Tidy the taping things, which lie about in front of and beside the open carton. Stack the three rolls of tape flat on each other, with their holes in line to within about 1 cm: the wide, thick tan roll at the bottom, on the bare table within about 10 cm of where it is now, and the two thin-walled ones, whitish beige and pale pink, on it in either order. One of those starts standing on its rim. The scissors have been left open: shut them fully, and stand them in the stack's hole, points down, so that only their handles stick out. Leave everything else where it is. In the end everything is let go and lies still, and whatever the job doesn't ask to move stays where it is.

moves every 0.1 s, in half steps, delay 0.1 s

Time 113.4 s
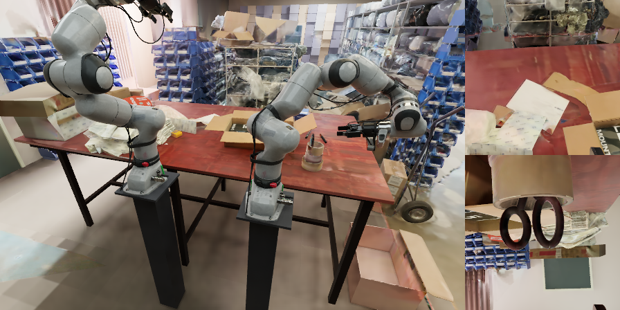C529 R632617527411522540457493410089e599542490 L415496583525561575595500468089e375536446

R498496499
R497496501
R496496503
R496498503
R496498503
R496498503
R496498503
R496498503
R495498502
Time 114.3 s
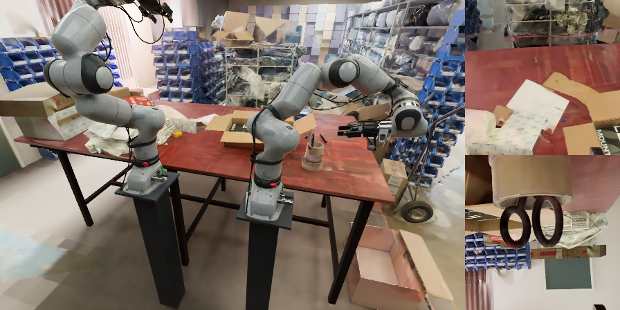C529 R632617527411522541457493410089e599542489 L415496583525561575595500468089e375536446

R495500502
R495500502
R496502503
R498502504
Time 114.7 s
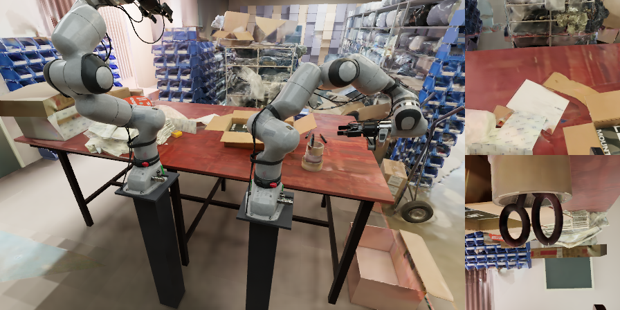C529 R632616527411522541457494410089e598542489 L415496583525561575595500468089e375536446

R499504502
R501504503
R501504503
R501504503
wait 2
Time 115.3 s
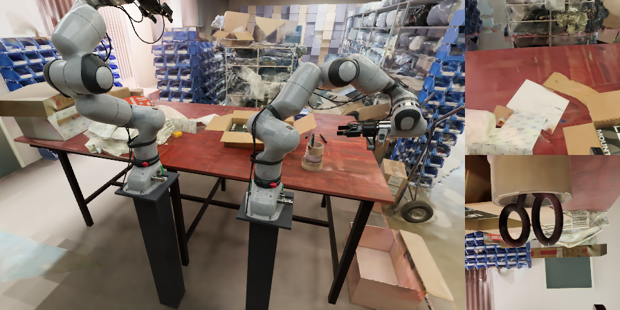C529 R631616527411521541457494410089e598542489 L415496583525561575595500468089e375536446

hold
hold
hold
hold
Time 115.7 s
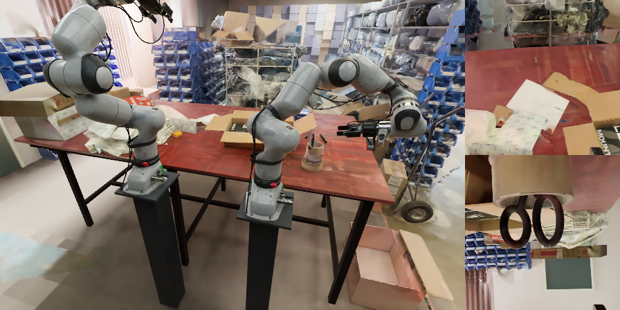C529 R631617527411522541457494410089e598542489 L415496583525561575595500468089e375536446

hold
hold
hold
hold
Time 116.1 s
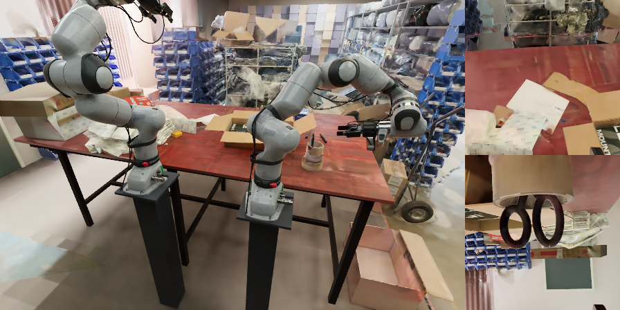C529 R631617527411522541457494410089e598542489 L415496583525561575595500468089e375536446

hold
hold
hold
hold
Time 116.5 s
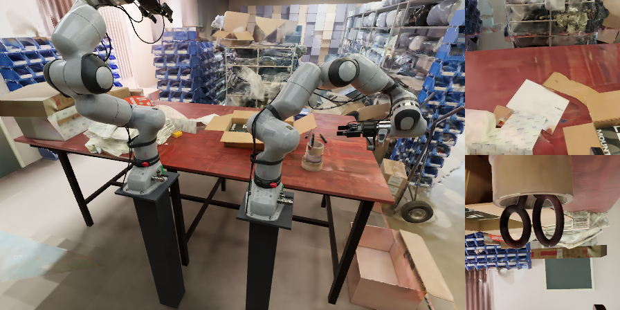C529 R631617527411522541457494410089e598542489 L415496583525561575595500468089e375536446

done
